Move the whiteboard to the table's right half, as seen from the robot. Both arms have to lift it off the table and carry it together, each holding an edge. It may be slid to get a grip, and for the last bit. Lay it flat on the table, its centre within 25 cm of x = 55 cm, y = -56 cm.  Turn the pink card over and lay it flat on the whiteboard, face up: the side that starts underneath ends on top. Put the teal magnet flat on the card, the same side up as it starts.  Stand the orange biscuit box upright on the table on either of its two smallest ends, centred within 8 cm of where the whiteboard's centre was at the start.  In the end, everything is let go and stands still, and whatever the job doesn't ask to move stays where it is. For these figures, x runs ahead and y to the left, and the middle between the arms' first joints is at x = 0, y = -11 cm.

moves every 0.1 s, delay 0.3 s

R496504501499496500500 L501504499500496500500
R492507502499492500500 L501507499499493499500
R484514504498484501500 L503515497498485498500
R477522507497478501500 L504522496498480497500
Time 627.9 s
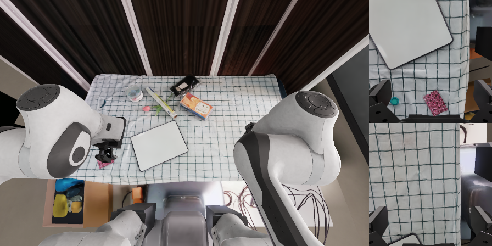C567 R556639285500600498497498400085e552552168 L432638286501600499499499400085e428553168

R472529509496474502500 L505529494497476497500
R471534510494472502500 L504533494496474497500
R471535510494472502500 L504534494495473497500
R471535510494472503500 L504534495495473497500
R471534510494472503500 L504533496495473497500
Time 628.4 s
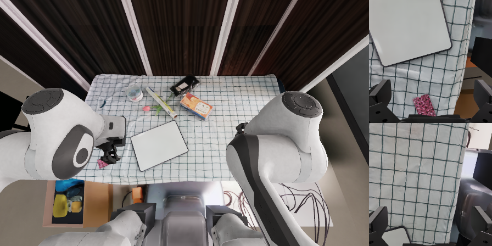C567 R550642286500600497518498402085e554551171 L433641285503600498517498402085e429553169

R471533510494472504500 L504533496495473497500
R471532510494472505500 L504533496495473497500
R470531511494472505500 L504533496495472497500
R470530512494472506500 L504532495494472497500
R469529513493473506500 L504532495494473497500
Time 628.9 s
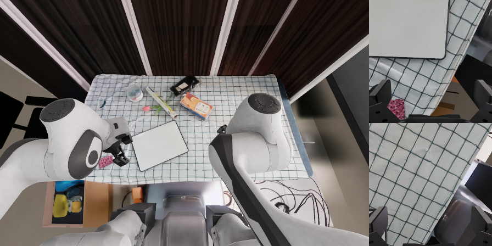C567 R540652288501600492551493415085e556548182 L434651283506600495548493413085e432552172

R469530514493473506500 L504532495494473498500
R470530514493473506500 L504533495494473498500
R470531514494473507500 L504533495493473498500
R470532513494473507500 L504533494493473498500
R470532513494473507500 L504533494493473499500
